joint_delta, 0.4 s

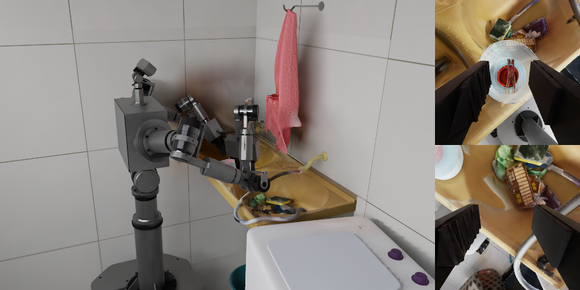R joints 153 -81 -87 -107 42 145 13, 349 -213 114, 22 14 -97, 64 -77 3, 57. L joints 16 96 -37 -109 -37 103 -72, 337 -12 136, 42 -42 -80, -60 -79 10, 42. Camera -333 -1597 795, 35 87 -34, 93 -37 0

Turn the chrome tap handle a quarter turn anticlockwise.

R500500500500500500500499 L497497486506499501515501
